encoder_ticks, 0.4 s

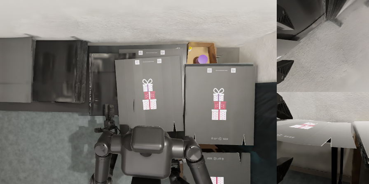R joints 84 -19 31 -100 -93 -32 68, -74 -137 30, 93 26 -26, -26 -7 -96, 86. L joints 73 7 -2 -122 64 -37 -34, 182 297 117, 100 4 0, 3 -65 76, 70. Camera 313 -19 1311, -3 8 -100, 2 -100 -8
3009,1832,2405,905,986,1681,2817,86,2877,2132,2028,658,2779,1629,1657,70

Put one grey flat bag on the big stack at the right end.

3009,1833,2406,906,987,1683,2818,85,2963,2182,1955,712,3202,1650,1342,55
